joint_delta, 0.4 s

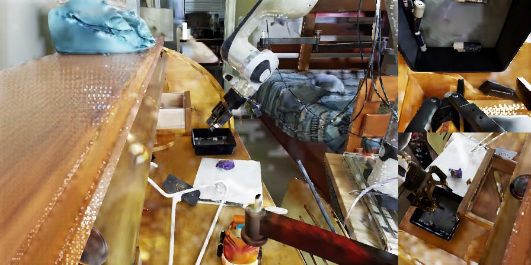R joints -27 23 5 -126 93 155 -128, 581 -191 110, 61 23 -76, -35 94 0, 61. Camera 375 808 512, 22 -89 -39, -97 -24 0

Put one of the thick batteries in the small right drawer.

R517588489577448526543499
